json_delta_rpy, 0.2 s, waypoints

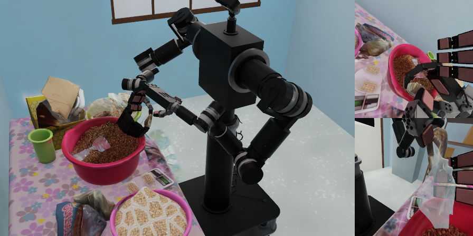R 489 4 308, -15 88 45, 45 47 -76, 49, tips -28 90 163, -21 152 178, -30 161 143, -32 181 117. L 499 36 383, -16 -81 -57, -92 34 -21, 64, tips -25 -97 159, -19 -163 174, -25 -186 150, -25 -203 121. Base. Camera 1003 1443 1367, -35 -75 -56, -91 42 0

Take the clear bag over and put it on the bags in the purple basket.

{"right": {"position": {"x": 0.1, "y": -0.1, "z": 0.0}, "grip": 0.41, "thumb": {"thumb_x": -0.2, "thumb_y": 0.3, "thumb_z": -0.7}, "index": {"index_x": 0.8, "index_y": 0.5, "index_z": 0.4}, "middle": {"middle_x": 0.3, "middle_y": 0.1, "middle_z": 0.1}, "ring": {"ring_x": 0.1, "ring_y": 0.0, "ring_z": 0.0}}, "left": {"position": {"x": 0.1, "y": 0.0, "z": -0.1}, "thumb": {"thumb_x": 0.6, "thumb_y": -0.1, "thumb_z": 0.3}, "index": {"index_x": 0.4, "index_y": -0.6, "index_z": 0.5}, "middle": {"middle_x": 0.5, "middle_y": -0.6, "middle_z": 0.4}}}
